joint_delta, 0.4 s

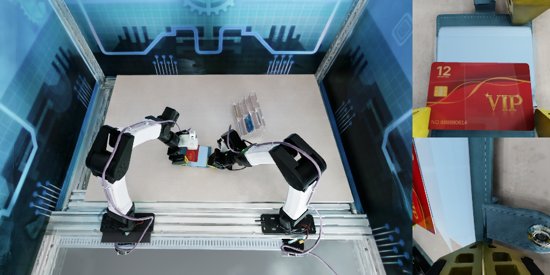R joints 38 105 43 5 -30 52, 246 -6 12, 7 69 -72, -6 -72 -70, 0. L joints -23 107 63 -35 30 69, 296 91 34, -5 -51 -86, -100 9 0, 84. Camera -159 -6 953, 50 1 -87, 1 -100 -1

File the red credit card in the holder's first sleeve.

R501503500485505497500 L494502483521484485489
